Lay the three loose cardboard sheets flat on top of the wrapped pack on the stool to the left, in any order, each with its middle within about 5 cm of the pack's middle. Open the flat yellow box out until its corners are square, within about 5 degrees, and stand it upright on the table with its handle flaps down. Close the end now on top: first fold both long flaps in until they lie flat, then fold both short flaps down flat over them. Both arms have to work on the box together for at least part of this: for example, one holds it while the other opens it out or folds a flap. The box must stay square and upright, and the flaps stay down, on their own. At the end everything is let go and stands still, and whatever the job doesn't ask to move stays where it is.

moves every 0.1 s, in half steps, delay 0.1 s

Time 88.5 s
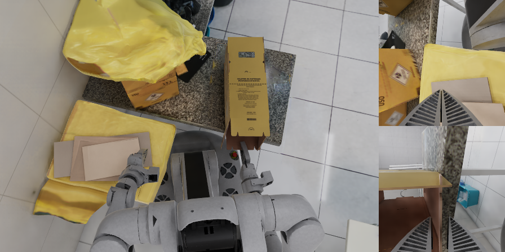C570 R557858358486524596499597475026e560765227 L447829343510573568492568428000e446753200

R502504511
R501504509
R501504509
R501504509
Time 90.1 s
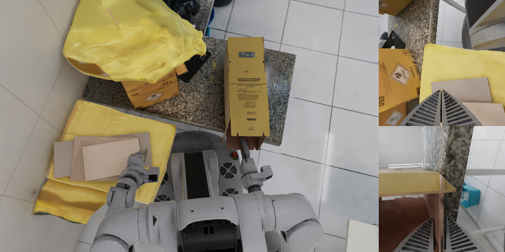C570 R557859364485524596499597475018e560768231 L447829343510573568492568428000e446753200

R500502500500500500482
R500502500500500500495
hold
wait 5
R500496500 L503496501
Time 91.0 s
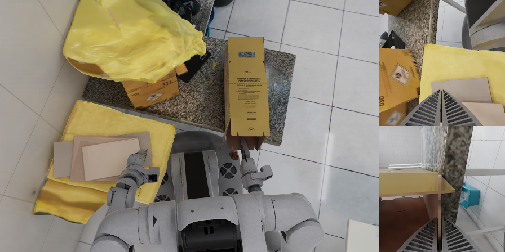C570 R557860364485524596499597475004e561768231 L447829343510573568492568428000e446753200

R500490500 L504490502501502502500
R500480500 L508480505503504501500
R502474499 L510474506502506499500
R502464499 L514464508502508499500
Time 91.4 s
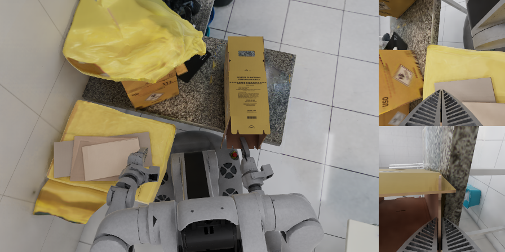C570 R557856365485524596499597475004e561766229 L448826343512572568491569428000e445753201

R502456499 L515454514504510500500
R502446503 L519444517506510499500
R503440505 L522438517503512498500
R504432507 L526432520505514497500
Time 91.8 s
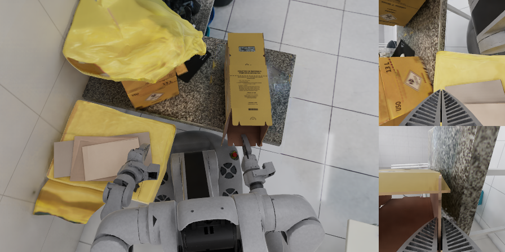C570 R558846366485524596499597475004e562763223 L452816346517571568487571430000e441754202

R503428510 L525426522506514499500
R505424513 L527424521506514499500
R505422516 L526418524509514499500
R506422518 L526418524509516499500e442512536
